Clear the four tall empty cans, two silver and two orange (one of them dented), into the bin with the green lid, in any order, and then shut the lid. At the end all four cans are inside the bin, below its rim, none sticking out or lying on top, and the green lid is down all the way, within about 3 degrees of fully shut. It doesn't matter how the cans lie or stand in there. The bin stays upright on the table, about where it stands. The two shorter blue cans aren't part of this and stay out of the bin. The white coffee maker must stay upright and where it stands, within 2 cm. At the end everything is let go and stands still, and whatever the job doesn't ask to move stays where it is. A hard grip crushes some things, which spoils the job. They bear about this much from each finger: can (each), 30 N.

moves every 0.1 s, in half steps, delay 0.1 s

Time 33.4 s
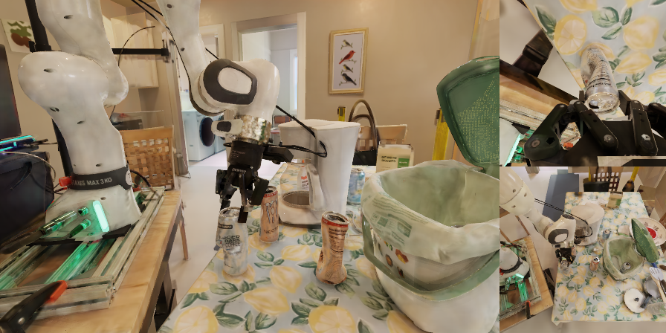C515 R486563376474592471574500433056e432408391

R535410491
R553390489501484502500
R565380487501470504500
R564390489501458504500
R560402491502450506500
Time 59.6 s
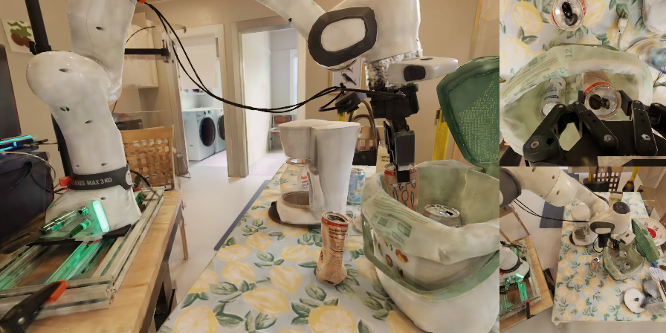C515 R572542368518598501533493594059e460422394

R511556496
R513548496
R513542496
R513540496
R513534496
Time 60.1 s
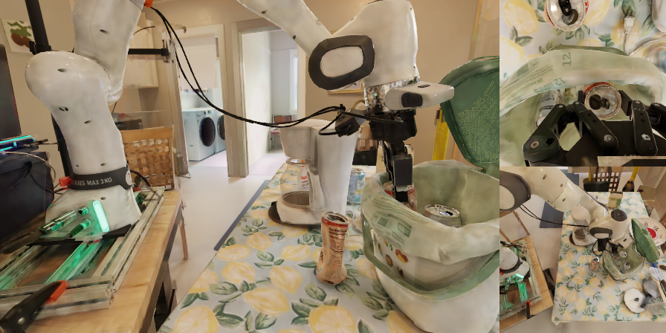C515 R572551368518598501533493594059e464426395

R513532496
R513528496
R513528496
R513528496
R515526495
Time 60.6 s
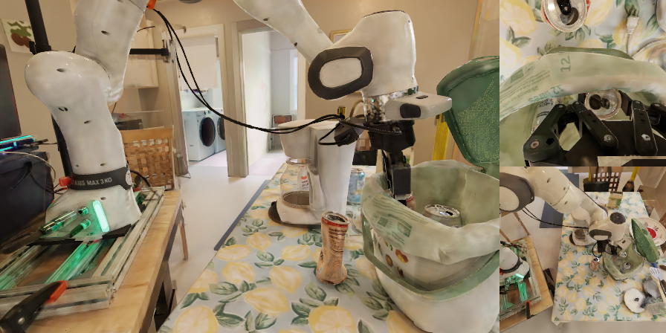C515 R572555368518598501533493594059e466428395

R515520493
R515514493
R515510495
R515510495
R513510496
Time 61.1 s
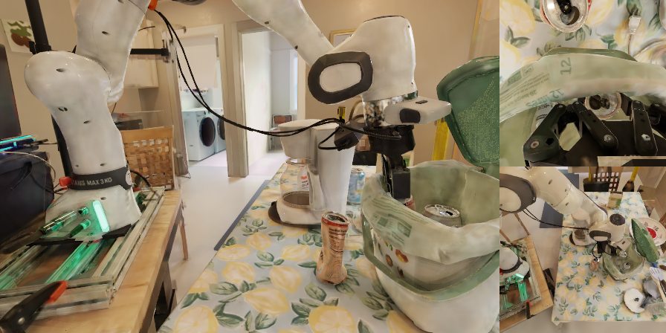C515 R572557368518598501533493594059e467429394

R511510496
R507508496
R506504498
hold
hold
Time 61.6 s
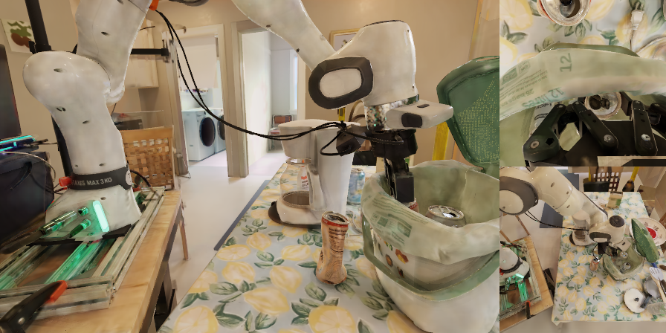C515 R574558367520598501532493594059e468430393

hold
hold
hold
hold
R498500501500500500511
R498500501500500500511
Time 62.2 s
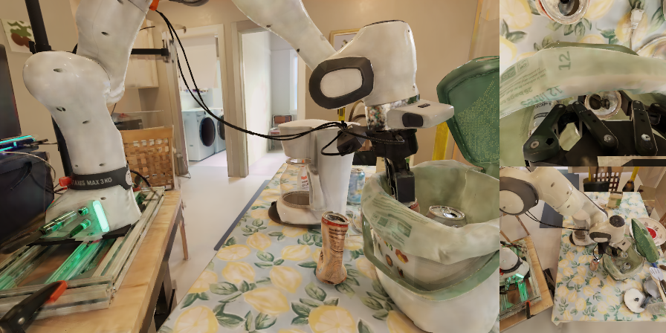C515 R574558367520598501532493594060e468430393

R498498501500500500508
hold
hold
hold
hold
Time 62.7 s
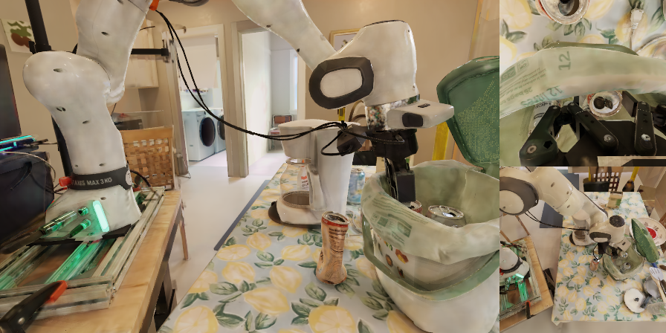C515 R574558367520598501532493594070e468429393

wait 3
R496478499
R496456499
R492416494
R484384489
R460368486
R437362483498500507500
R408404490499498509519
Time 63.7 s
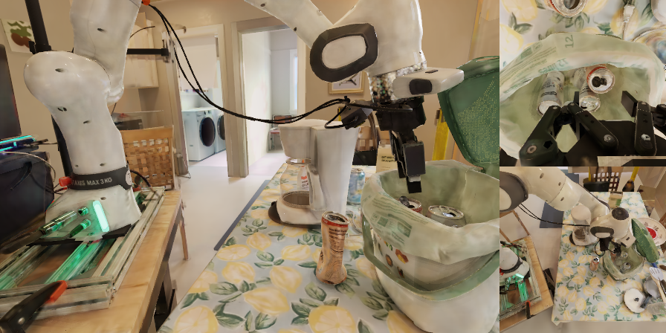C515 R576542365523597501531492595070e462424393

R387450502499496509519
R391486509499496509516
R388508512497488509506
R390516511494480506500
R408512507493480504500
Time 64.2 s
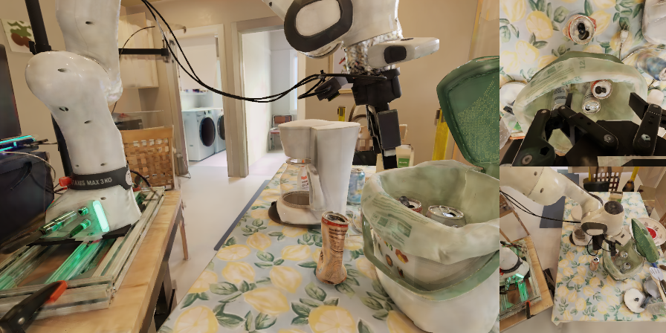C515 R561534365520598502527492596089e449415392

R411526506492478503500
R415538503490474501500
R430536500492476501500
R443550500492478503500
R458554501492478501500
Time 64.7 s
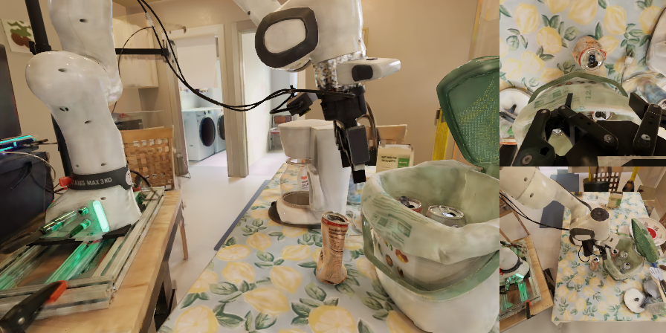C515 R547541366518598501513496599089e443412391

R468556500494480500500
R482544502496486499500
R489544499498492501500
R495540497
R496538495
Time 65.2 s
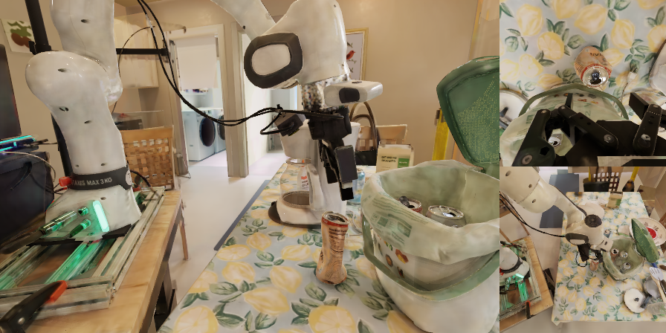C515 R542549367518598501503499600089e444412391

R496536495498498501500
R497532497
R499528496
R499526496
R499524496497498499500
